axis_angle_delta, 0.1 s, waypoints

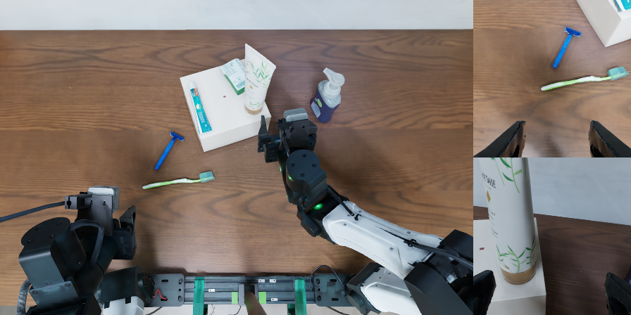R 367 -69 176, 97 15 -19, 16 -99 3, 72. L 153 251 210, 72 -2 -70, -4 -100 0, 45. Camera 65 33 788, 32 0 -95, 0 -100 0

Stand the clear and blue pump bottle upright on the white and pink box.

right position: 0.9 -4.9 -0.7; rotation: 0.19 0.36 -0.91 7.2; gripper: 7.3
left position: 0.0 0.0 -0.1; rotation: 0.29 0.09 0.95 0.6; gripper: 4.6
